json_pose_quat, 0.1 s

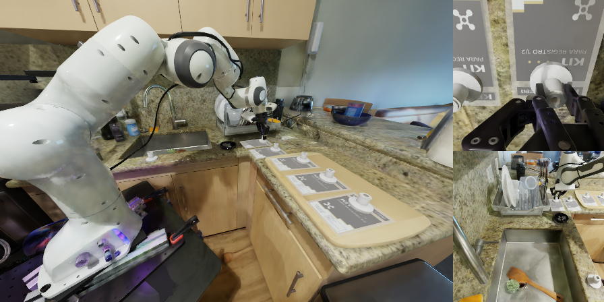R 801 -72 211, 18 -13 -98, 57 82 0, 26. Camera 41 -440 534, 66 60 -46, 66 -75 -2
{"arm": {"position": [0.801, -0.072, 0.211], "rotation": [0.105, 0.297, 0.949, -0.035], "gripper": 0.026}}

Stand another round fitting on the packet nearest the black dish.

{"arm": {"rotation": [0.104, 0.298, 0.948, -0.034], "gripper": 0.000}}
